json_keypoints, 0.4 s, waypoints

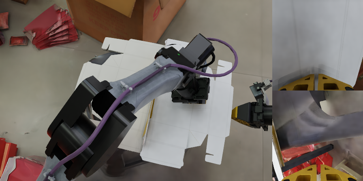R 337 -266 -36, 8 83 -56, -8 -55 -83, 0. L 357 -149 10, -7 -51 -86, -9 -86 51, 0. Camera 118 7 700, 34 4 -94, 10 -99 0
{"right": {"points": [326.7, -365.0, 31.2, 337.3, -260.2, -27.2, 335.7, -271.2, -43.8]}, "left": {"points": [365.5, -88.7, 113.0, 356.6, -158.0, 14.9, 358.3, -140.9, 4.7]}}

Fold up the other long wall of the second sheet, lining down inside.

{"right": {"points": [328.2, -362.0, 35.6, 339.9, -255.9, -20.2, 338.5, -266.5, -37.1]}, "left": {"points": [365.0, -87.4, 103.6, 354.7, -154.7, 4.3, 356.5, -137.5, -5.6]}}
